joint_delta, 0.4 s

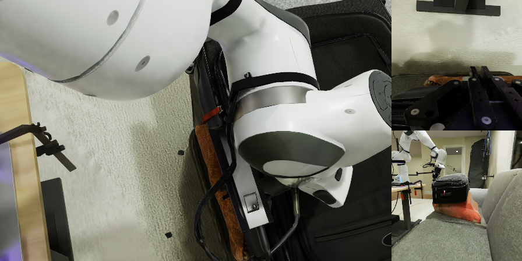R joints -7 26 -4 -116 2 119 -14, 473 -92 346, -42 6 -90, -2 100 7, 11. Camera 374 -244 1049, 10 36 -93, 96 -26 0

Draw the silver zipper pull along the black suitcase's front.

R466537480551488477457489
